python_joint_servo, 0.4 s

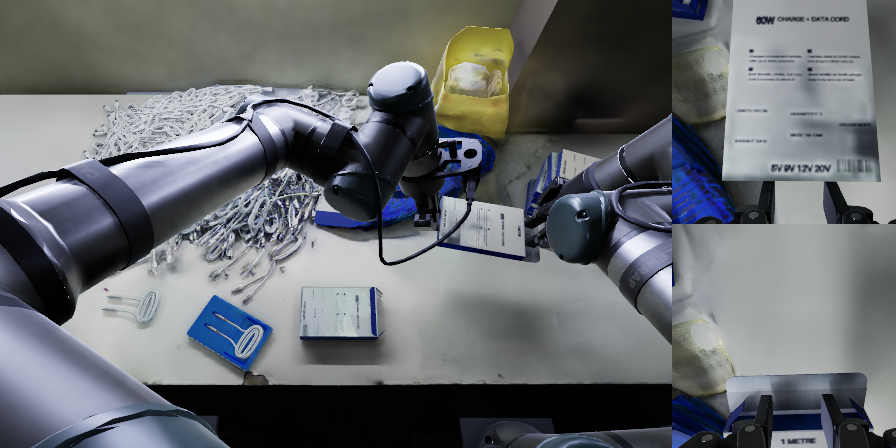R joints -87 -77 -130 -59 103 105, 377 -350 163, 3 22 -98, -98 20 1, 35. L joints -119 -106 -103 -54 71 71, 411 -177 159, -7 -35 -93, -98 19 1, 35. Camera 69 -1 768, 47 1 -88, 1 -100 -1
right.servo_j([-1.511, -1.346, -2.262, -1.032, 1.804, 1.838])
right.gripper.move(0.035)
left.servo_j([-2.070, -1.848, -1.797, -0.948, 1.242, 1.239])
left.gripper.move(0.035)

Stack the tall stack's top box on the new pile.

right.servo_j([-1.297, -1.258, -2.395, -0.945, 1.793, 1.995])
left.servo_j([-1.992, -1.697, -2.049, -0.846, 1.231, 1.259])
